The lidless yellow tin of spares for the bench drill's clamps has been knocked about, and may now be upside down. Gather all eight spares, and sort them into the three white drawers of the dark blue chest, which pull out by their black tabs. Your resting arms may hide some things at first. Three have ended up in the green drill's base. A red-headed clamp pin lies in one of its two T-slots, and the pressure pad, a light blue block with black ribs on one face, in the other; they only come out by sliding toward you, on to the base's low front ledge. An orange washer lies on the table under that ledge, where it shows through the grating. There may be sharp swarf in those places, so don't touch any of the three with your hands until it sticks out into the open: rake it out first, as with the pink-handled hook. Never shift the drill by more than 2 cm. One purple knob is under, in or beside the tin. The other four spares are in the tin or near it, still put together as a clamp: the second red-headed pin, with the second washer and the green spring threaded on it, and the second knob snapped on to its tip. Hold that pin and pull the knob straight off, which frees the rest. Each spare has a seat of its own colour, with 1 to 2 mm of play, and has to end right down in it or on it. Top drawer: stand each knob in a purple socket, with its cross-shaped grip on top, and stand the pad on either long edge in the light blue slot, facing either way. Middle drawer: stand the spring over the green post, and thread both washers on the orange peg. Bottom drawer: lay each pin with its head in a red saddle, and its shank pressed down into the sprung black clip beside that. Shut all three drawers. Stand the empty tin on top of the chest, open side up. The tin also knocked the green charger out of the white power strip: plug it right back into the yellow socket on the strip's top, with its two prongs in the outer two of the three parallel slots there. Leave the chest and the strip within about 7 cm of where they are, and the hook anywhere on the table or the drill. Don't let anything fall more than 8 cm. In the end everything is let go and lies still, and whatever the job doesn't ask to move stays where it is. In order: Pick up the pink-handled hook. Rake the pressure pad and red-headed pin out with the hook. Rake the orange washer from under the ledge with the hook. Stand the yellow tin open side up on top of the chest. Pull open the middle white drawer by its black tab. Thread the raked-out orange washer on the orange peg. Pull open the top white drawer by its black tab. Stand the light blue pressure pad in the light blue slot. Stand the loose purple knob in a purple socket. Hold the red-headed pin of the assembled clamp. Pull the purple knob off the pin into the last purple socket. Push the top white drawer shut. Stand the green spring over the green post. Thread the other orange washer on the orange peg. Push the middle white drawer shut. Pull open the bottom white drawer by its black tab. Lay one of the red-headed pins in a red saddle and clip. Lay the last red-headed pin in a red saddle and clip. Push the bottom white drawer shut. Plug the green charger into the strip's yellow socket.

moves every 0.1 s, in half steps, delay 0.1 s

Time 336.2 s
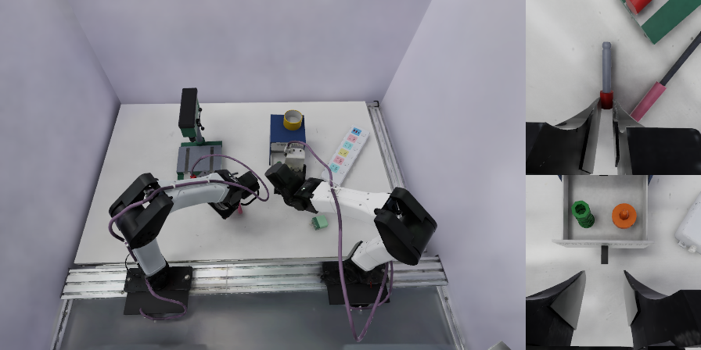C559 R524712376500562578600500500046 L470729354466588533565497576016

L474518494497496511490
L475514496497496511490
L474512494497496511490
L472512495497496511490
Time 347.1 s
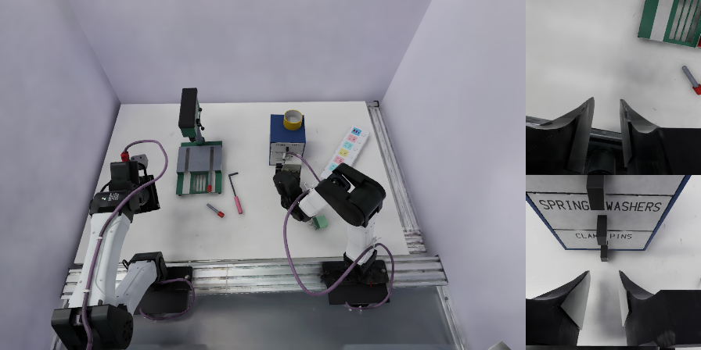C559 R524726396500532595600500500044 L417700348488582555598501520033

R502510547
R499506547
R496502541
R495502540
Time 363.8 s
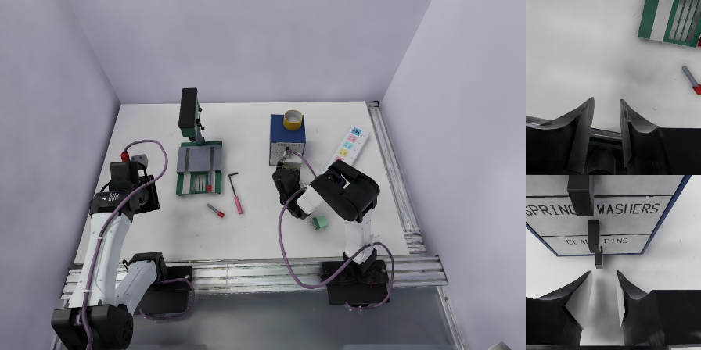C559 R526729399504532595600499496030 L417700348488582555598501520033

R490502538503494501500
R487500537503494501500
R487498533504494502500
R488498528504496502500
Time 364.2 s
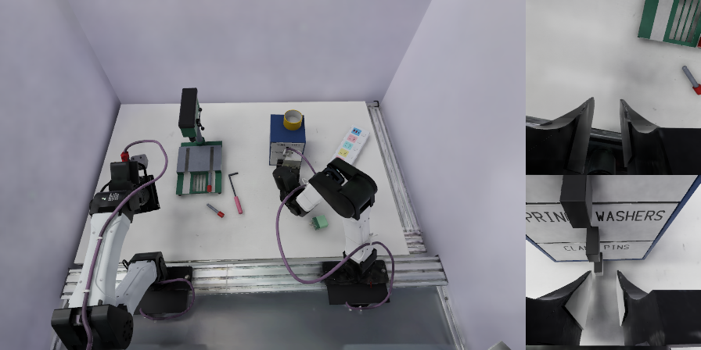C559 R526730402504533594600499496030 L417700348488582555598501520033

R490498522
R489498520
R489496520
R489496520
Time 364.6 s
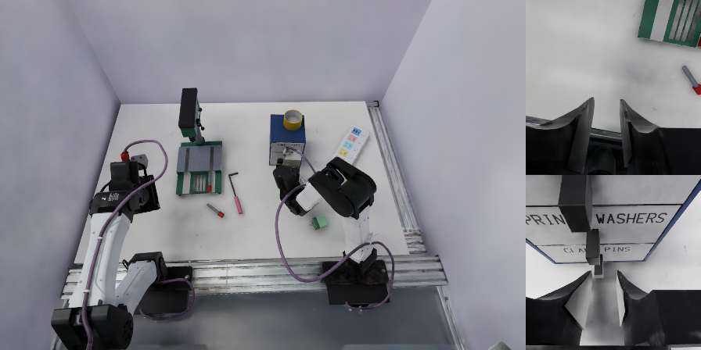C559 R525730402504532595600499496030 L417700348488582555598501520033

R492496518
R495496512
R499498505
hold
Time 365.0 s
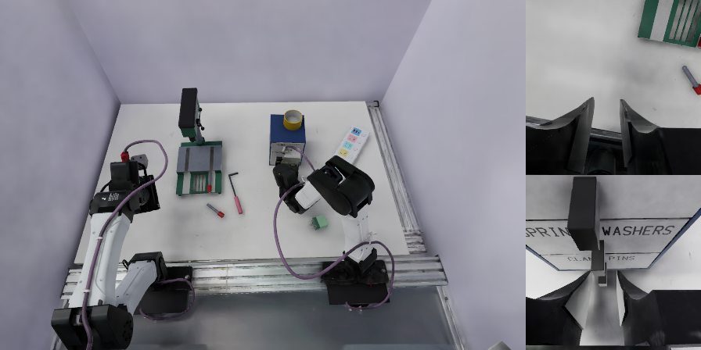C559 R524729405502531595600500498030 L417700348488582555598501520033

hold
hold
hold
R500500500500500500470
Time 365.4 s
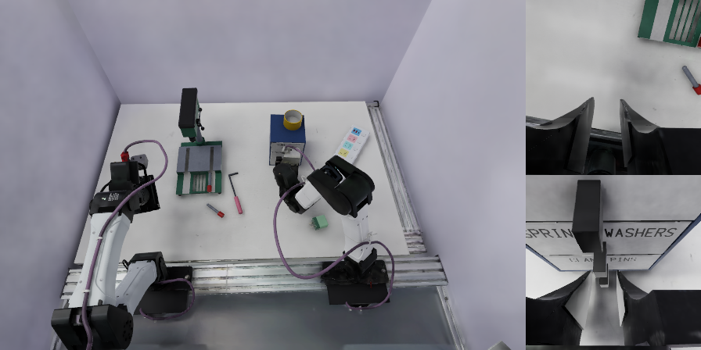C559 R524729405502531595600500498030 L417700348488582555598501520033

R500500500500500500470
R500500500500500500480
R500500500500500500492
R500500500500500500492
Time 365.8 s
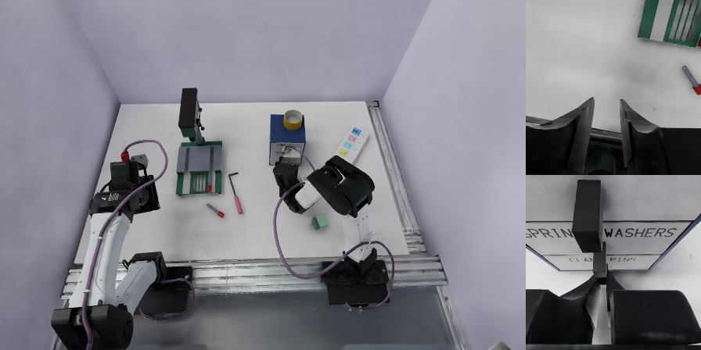C559 R524729405502531595600500498009 L417700348488582555598501520033

R499500498500500500492
R497500470
R491502440498498501492
R494502437
R497504414
R497504410
R499504418
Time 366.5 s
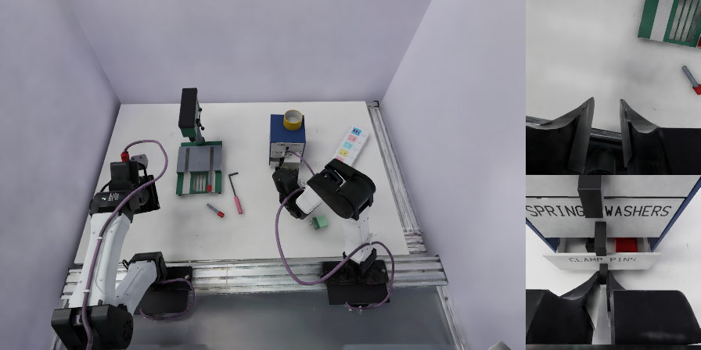C559 R524729397502531595600499498009 L417700348488582555598501520033

R499504422
R498504432
R499504434
R499504438
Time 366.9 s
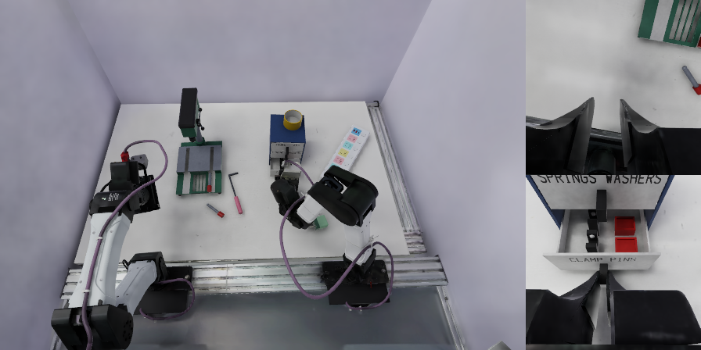C559 R524729389502530595600499498009 L417700348488582555598501520033

R499504445
R500504452
R502504455
R502504455
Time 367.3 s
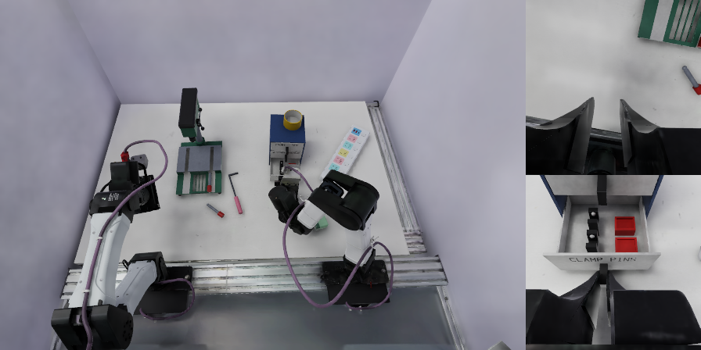C559 R523729385503530595600499497009 L417700348488582555598501520033

R503504457
R503504457
R503504464
R503504468
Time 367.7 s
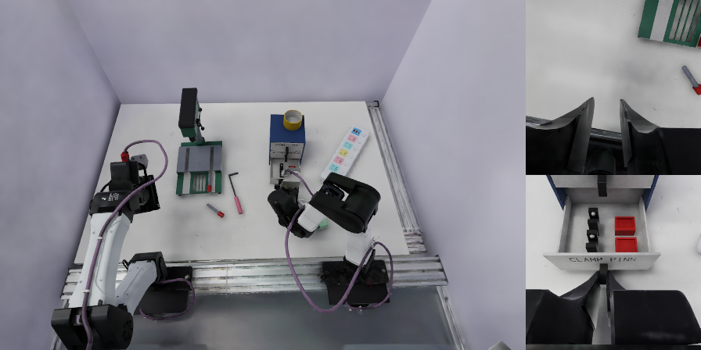C559 R523729382503530595600499497009 L417700348488582555598501520033

R504504475
R502504476
R502504476
R502504476
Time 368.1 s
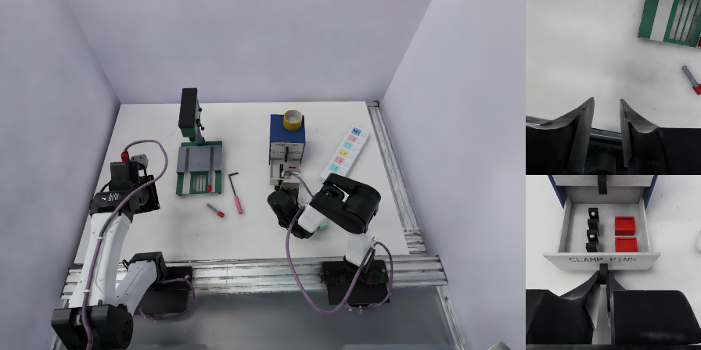C559 R523729381503530595600499497009 L417700348488582555598501520033

R504504479
R505502488
R503502494
R503502494
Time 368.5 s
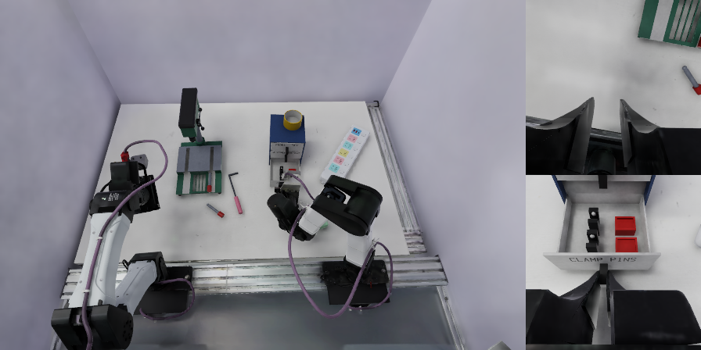C559 R523729380502531595600500498009 L417700348488582555598501520033

R503502494
R503502494
R503504494
R503502494
R503502494
R503502494
R503502494
R503504494
R503502494497498499516
R503502494497498499516
R503502494497498499515
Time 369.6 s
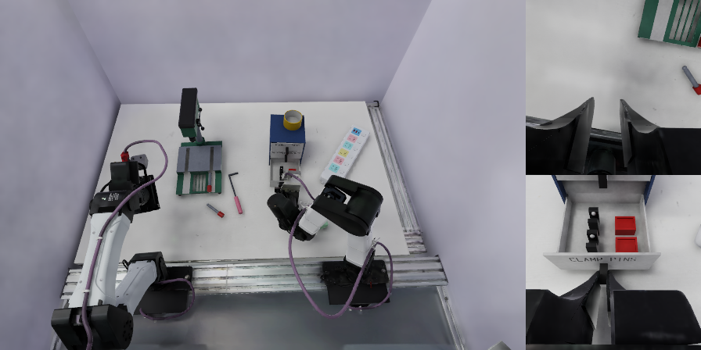C559 R523729379501531595600500499022 L417700348488582555598501520033

R504502500
R506504503
R506504503
R506502503
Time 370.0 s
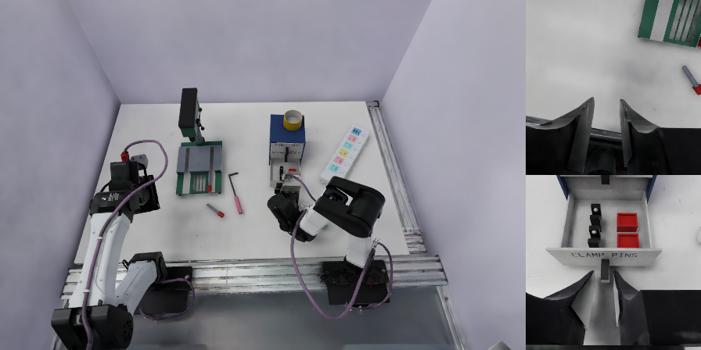C559 R523729378500532595600500500024 L417700348488582555598501520033

R503490480
R500478459
R472454447498486497500
R448438445495476496500
R437446453493468492506
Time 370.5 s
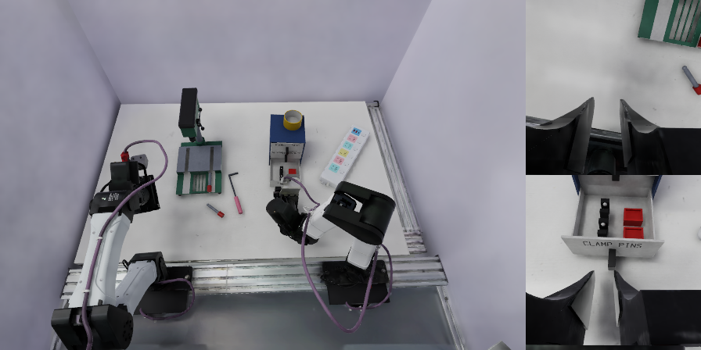C559 R519724371493532594600501507024 L417700348488582555598501520033

R426460459490464487506
R432478474491468489505
R422484473490462487500
R416482470491458489500
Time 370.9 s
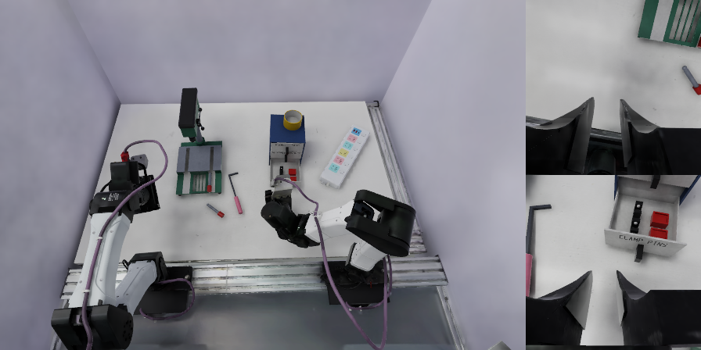C559 R511720366480538590598499522030 L417700348488582555598501520033

R424478476494464494500
R411474473495460496507
R407476470495456496507
R417478476496462498505
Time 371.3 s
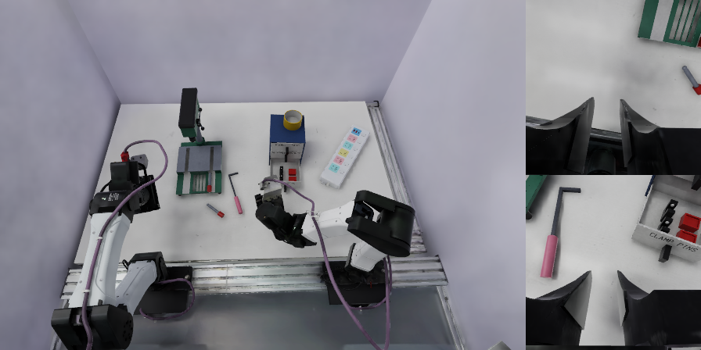C559 R501720361466543584592497539036 L417700348488582555598501520033

R410484471496458498500
R409496469494456494500
R419500475496462493500
R411504470495460496500
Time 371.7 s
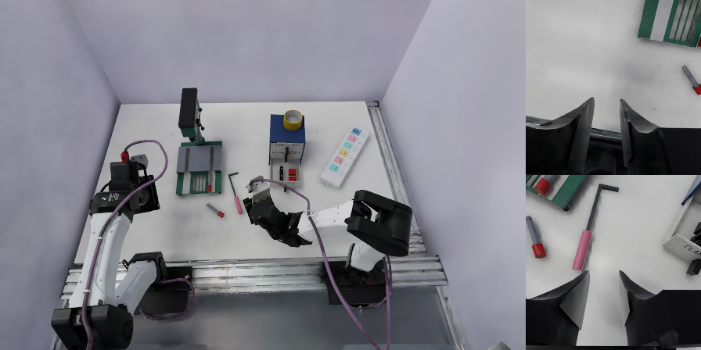C559 R491720357452547574583498555036 L417700348488582555598501520033

R414506471495460496500
R415508472496462498500
R419508475497464499500
R431506480500470500500
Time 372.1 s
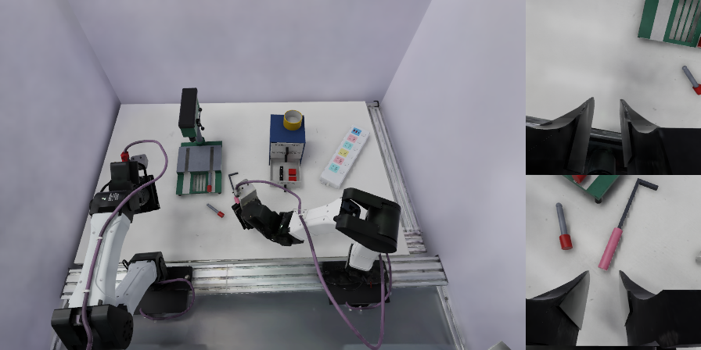C559 R483723353443552564574498567036 L417700348488582555598501520033

R436502484501474502500
R438496489503478505500
R440488492502480508500
R444486495503482510500
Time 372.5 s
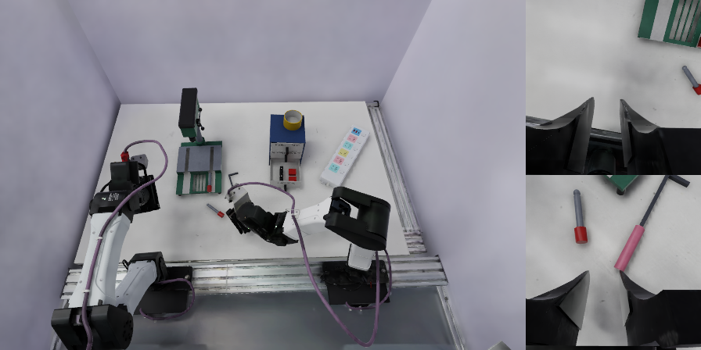C559 R479727350440556557567498574036 L417700348488582555598501520033

R447484496505484509500
R448486497505486509500
R448486497505486509500
R451484498505488509500
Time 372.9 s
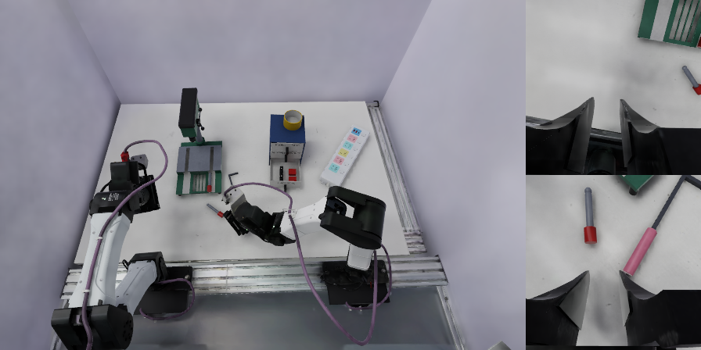C559 R477729349437557553564499577036 L417700348488582555598501520033

R455480502506490510500
R458476503506492510500
R462476506508494509500
R464478505508494509500
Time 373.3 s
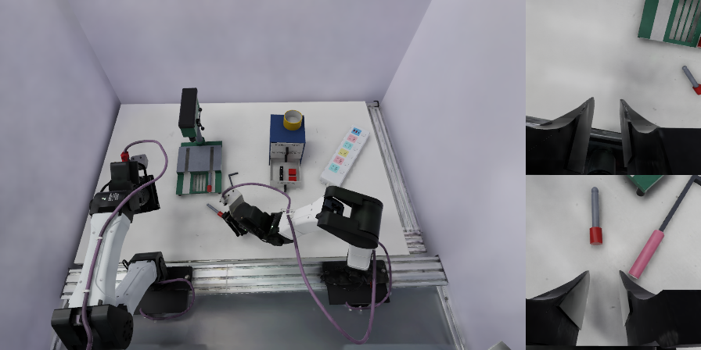C559 R476729348436557551562499578036 L417700348488582555598501520033

R465478506508494509500
R468480504505496509500
R479484503503498505500
R489492501
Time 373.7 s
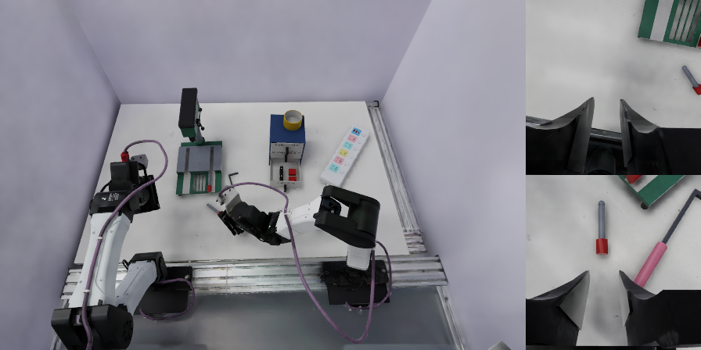C559 R471726349433553552561500580036 L417700348488582555598501520033

hold
R504504500
R504506500
R504504500
R504504500
R504504500
R504504500
R504504500
R504504500
R504504500
R494512510
R486520520500498500500
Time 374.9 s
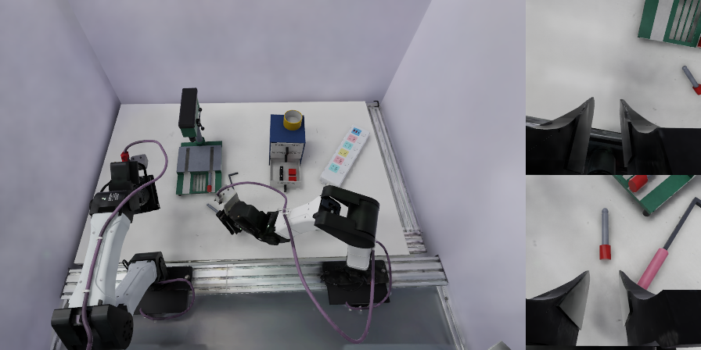C559 R471726349432553551560499580036 L417700348488582555598501520033

R478522526
R471514526
R475496528502500508500
R475486528503500510500
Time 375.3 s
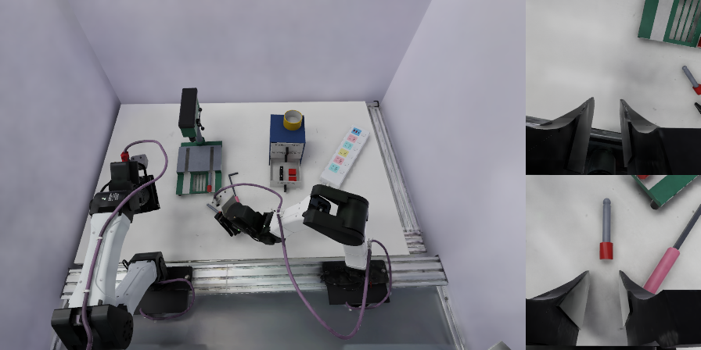C559 R469732350434556549559499581036 L417700348488582555598501520033

R475486526503500510500
R477492525504500507500
R478496526504500507500
R480496525503502505500
